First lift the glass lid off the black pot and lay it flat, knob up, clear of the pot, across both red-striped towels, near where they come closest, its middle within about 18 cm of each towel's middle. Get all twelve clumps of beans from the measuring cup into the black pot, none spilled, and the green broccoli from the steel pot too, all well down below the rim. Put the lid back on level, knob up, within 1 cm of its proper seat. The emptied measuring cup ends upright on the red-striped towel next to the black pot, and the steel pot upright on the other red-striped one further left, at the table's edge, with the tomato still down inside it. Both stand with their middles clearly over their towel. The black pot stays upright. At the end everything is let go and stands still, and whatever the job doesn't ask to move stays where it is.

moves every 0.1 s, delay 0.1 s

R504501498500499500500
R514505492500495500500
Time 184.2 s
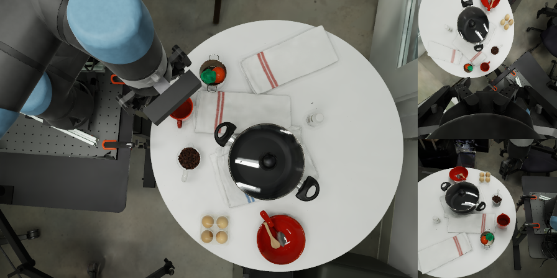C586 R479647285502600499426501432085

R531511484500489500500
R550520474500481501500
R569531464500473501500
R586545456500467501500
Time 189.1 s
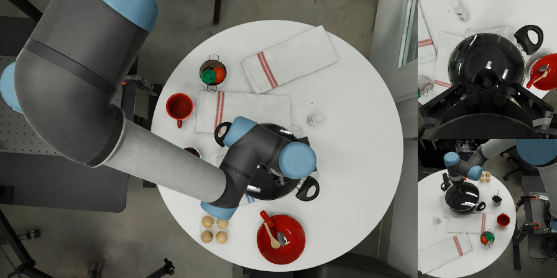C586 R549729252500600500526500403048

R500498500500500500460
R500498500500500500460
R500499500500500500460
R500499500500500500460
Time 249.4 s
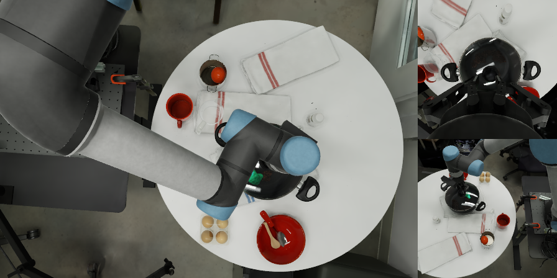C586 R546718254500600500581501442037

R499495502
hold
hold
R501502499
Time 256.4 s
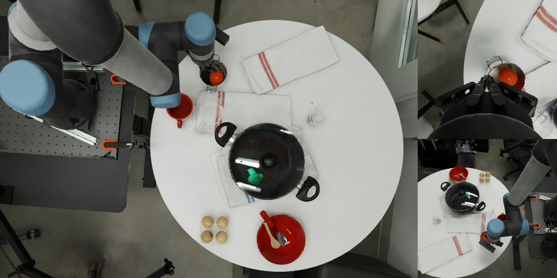C586 R497751334499600500581501442004

R545447510
R538458508
R528470506
R517482504
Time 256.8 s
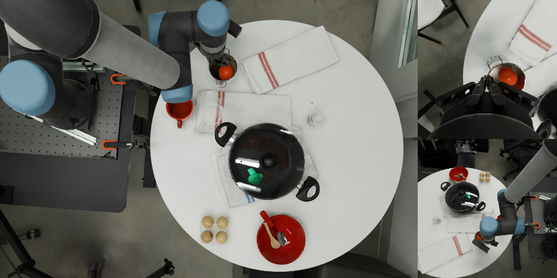C586 R505741336499600500581501442004

R509491502
R505495501
R503498500
hold
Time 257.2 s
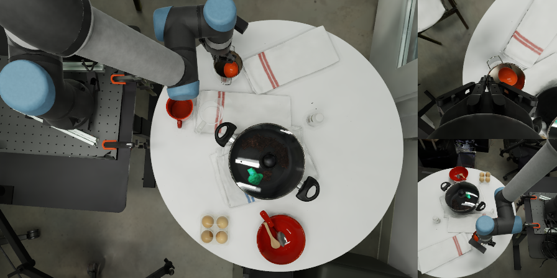C586 R508738336499600500581501442004

hold
hold
hold
hold
R499502500
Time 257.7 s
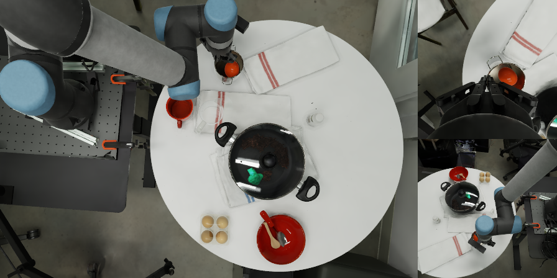C586 R509737336500600500581500442004

R498502500
R498502500
R498501500
hold
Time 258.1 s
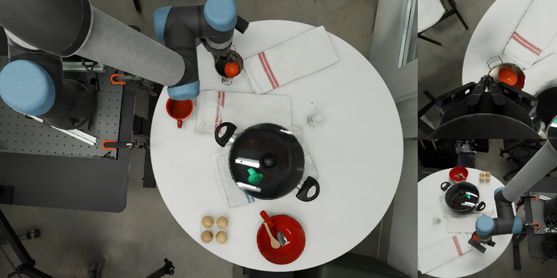C586 R509737336500600500581500442004

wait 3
R507501501
R524504504
R550508508
R577514513
R600520518
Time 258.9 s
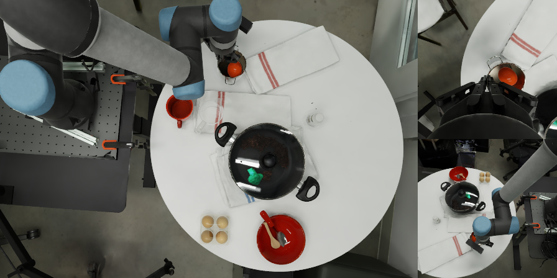C586 R513739337499600500581501442004

R614525523
R618529525
R611530525
R596529523
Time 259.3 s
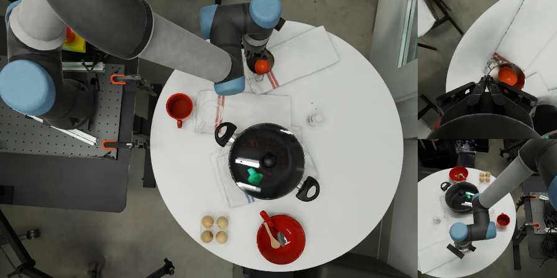C586 R539744342499600500581501442004

R573523518
R548516513
R528509508
R515504505
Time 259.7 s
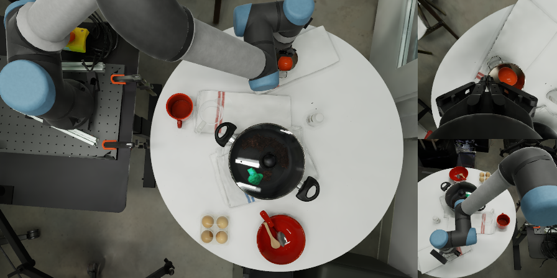C586 R557750346499600500581501442004

R508502503
R504500502
R503500502
R502499501
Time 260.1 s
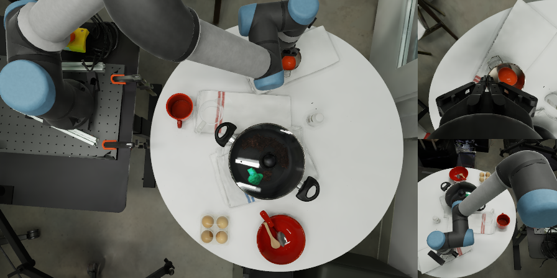C586 R560751347499600500581501442004

hold
hold
hold
hold
R499500500500500500528
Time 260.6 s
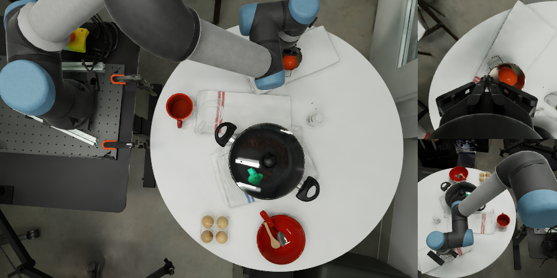C586 R560751347499600500581501442004

R499500500500500500528
R499500500500500500528
R499499500500500500528
R500481500500500500522
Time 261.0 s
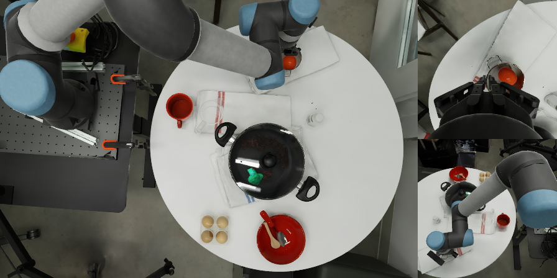C586 R560751347499600500581501442017

R500462500500500499508
R500444500
R500432500
R500445500
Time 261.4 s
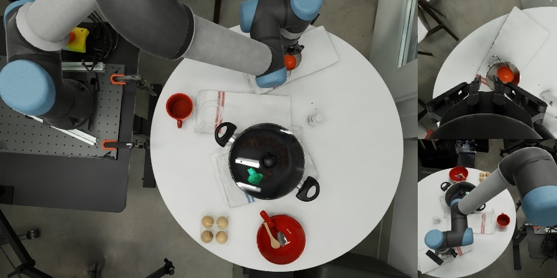C586 R560744347500600500581500442032

R500460500
R500476500
R501486500
R501492500
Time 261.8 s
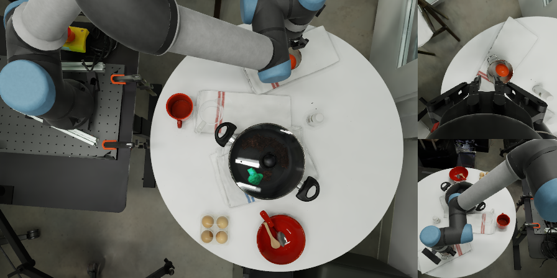C586 R560734347500600500581500442032

R501494500
R502496500
R502497500
hold
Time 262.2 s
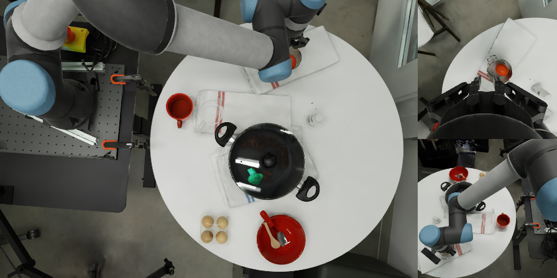C586 R560733347500600500581500442032

hold
hold
hold
hold
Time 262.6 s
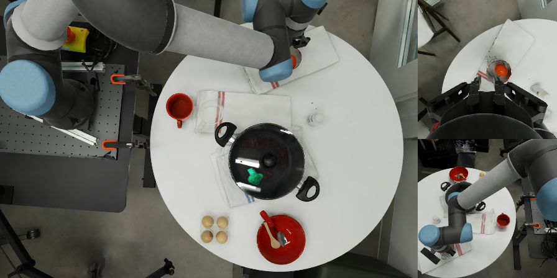C586 R561732347500600500581500442032

hold
hold
hold
hold
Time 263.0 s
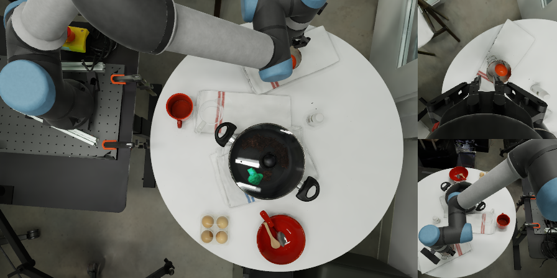C586 R561732347500600500581500442032

hold
hold
hold
hold
